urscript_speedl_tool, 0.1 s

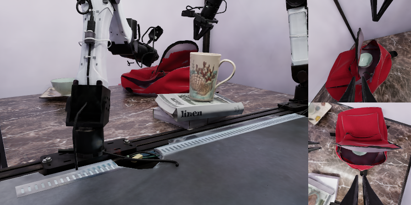R 177 22 1166, -36 88 30, 65 0 76, 11. L 2 96 1097, 54 21 82, 73 38 -57, 15. Camera 269, 0 25 97, 100 1 0

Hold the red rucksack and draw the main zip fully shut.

speedl(in_tool([0.005, -0.041, 0.009, -0.08, 0.07, 0.22]), a=5) # right
rq_move(227) # right
speedl(in_tool([-0.027, -0.077, 0.006, 0.07, -0.09, -0.77]), a=5) # left
rq_move(235) # left
